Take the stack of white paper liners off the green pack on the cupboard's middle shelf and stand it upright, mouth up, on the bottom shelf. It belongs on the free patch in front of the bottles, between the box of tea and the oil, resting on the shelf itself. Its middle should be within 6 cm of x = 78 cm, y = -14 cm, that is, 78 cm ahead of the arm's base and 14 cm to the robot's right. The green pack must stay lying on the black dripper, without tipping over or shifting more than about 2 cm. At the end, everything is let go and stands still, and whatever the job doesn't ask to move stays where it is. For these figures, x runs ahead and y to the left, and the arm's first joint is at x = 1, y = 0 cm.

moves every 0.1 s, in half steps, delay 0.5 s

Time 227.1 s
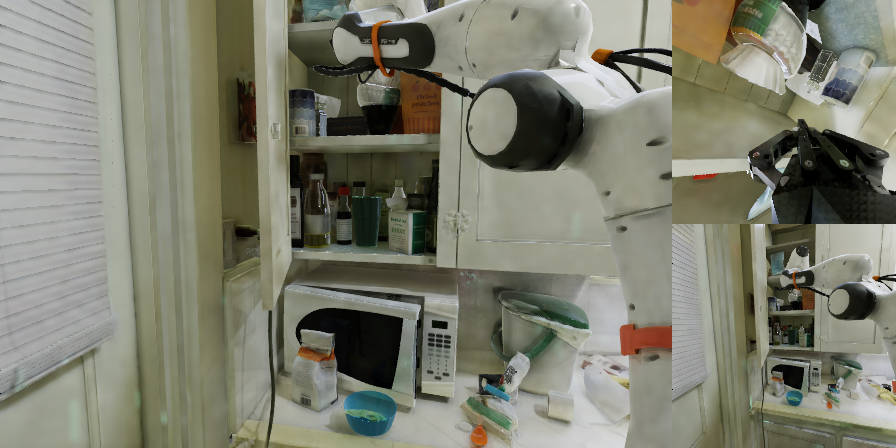C507 R505424506476512596414544473001e562488361

R513514537499496497500
R505512528
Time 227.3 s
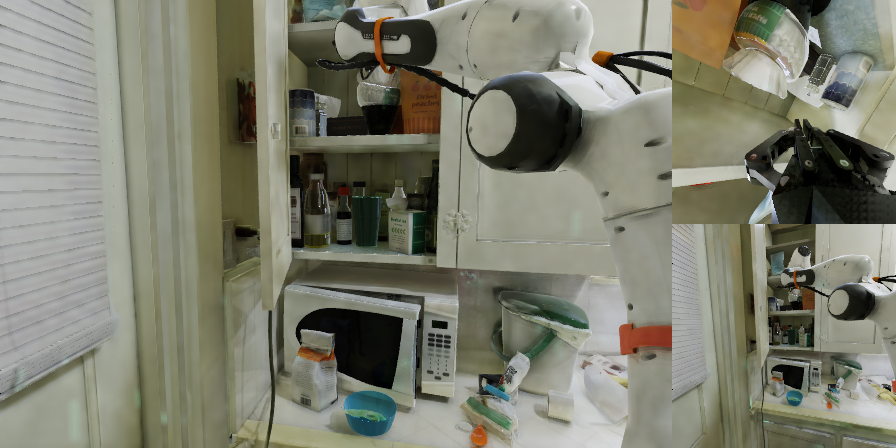C507 R508426507475516596415544471015e562489362

R503512523
R498510515
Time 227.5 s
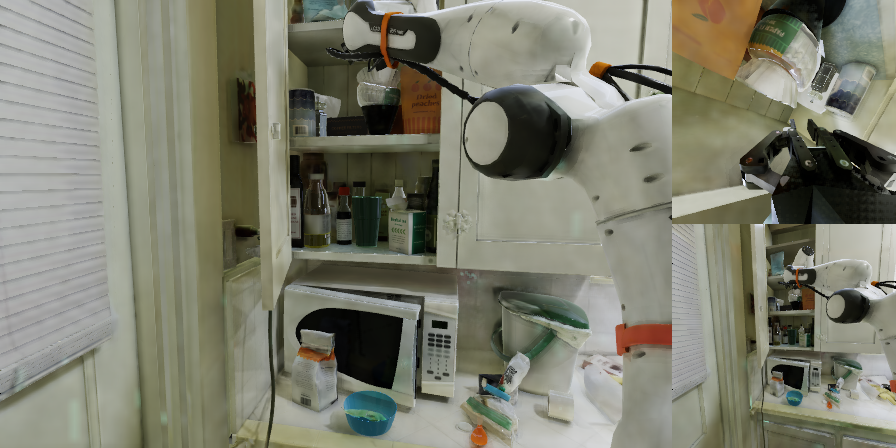C507 R514427511474522594417544467033e563493368

R491512511
R490512510
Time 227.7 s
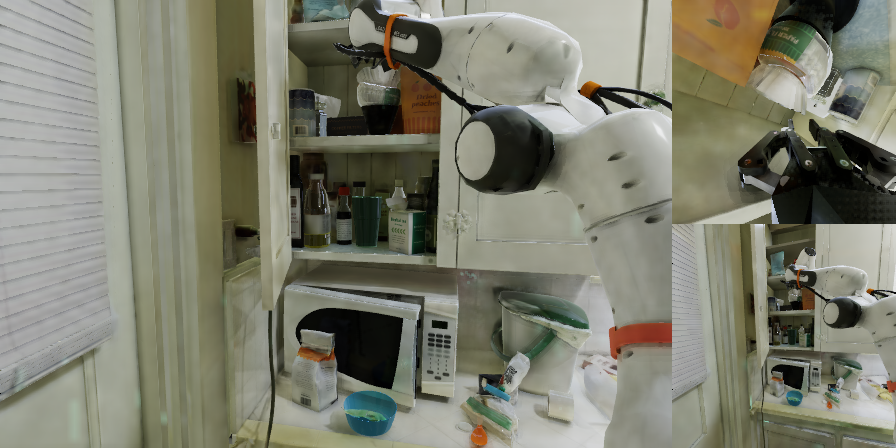C507 R516429514473523594418545465033e563497373

R491514509
R491516509
